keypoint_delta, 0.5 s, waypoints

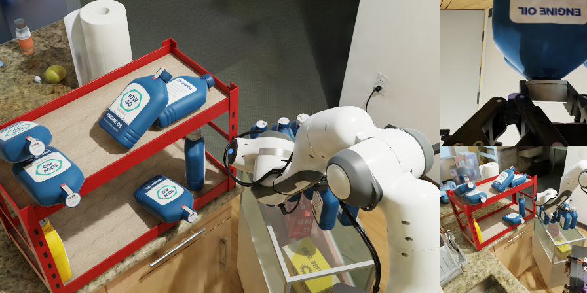R 325 1233 1076, 85 49 18, -22 2 98, 41. Camera 1315, 0 72 70, 100 0 0

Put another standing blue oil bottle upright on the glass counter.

R504508501489503546505501467
